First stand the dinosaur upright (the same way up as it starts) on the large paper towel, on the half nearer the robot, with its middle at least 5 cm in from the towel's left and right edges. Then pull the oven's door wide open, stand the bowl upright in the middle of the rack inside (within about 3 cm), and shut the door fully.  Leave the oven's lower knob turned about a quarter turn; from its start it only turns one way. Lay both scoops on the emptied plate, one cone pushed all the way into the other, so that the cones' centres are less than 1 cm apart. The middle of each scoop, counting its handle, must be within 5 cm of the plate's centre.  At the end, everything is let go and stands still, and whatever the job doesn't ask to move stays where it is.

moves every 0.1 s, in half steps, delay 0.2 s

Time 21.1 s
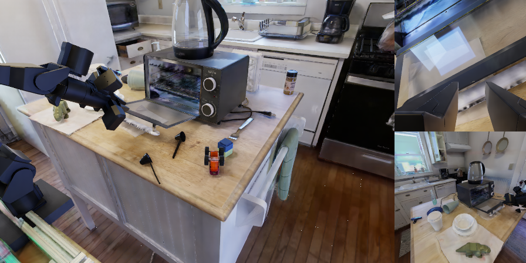C532 R442570406546560565548545425024

R498482499511514517500
R498494499504504506500
hold
hold
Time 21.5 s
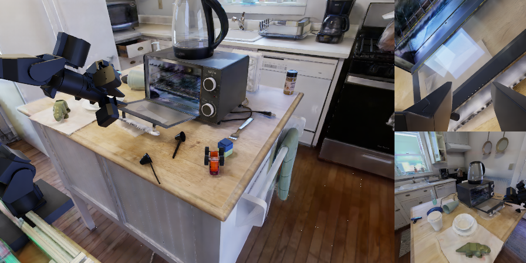C532 R442566406546560565533556425029

hold
hold
R497500509501500503500
R484502530502498511500
R465508560502496522500
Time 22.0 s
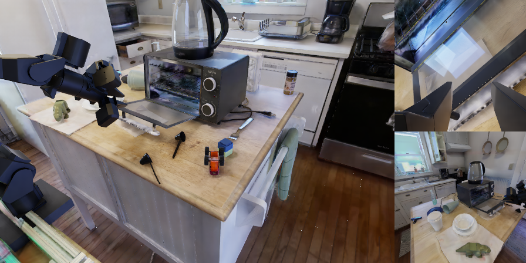C532 R442566406546560566534556425029

R445512584503496533500
R423516604502494541500
R405526612498496546500
R388536612493496547500
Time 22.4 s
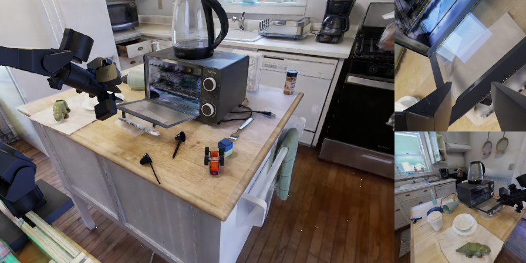C532 R433568419534566568526563426029

R376544603490498543500
R375548588488498538500
R384546570487500529500
R407540549489502524500
